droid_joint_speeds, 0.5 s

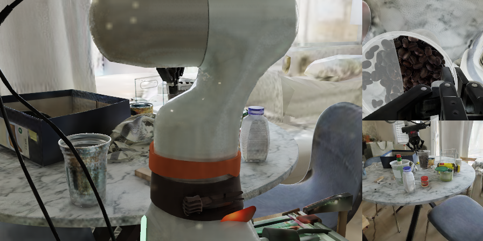R joints -10 19 -8 -114 -2 141 -56, 604 -202 151, 9 -10 -99, -62 77 -13, 4. Camera -474 213 353, 90 -36 -25, -38 -93 0

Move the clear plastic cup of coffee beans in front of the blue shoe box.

[0.00, 0.00, 0.00, 0.00, 0.00, 0.00, 0.00, 1.00]
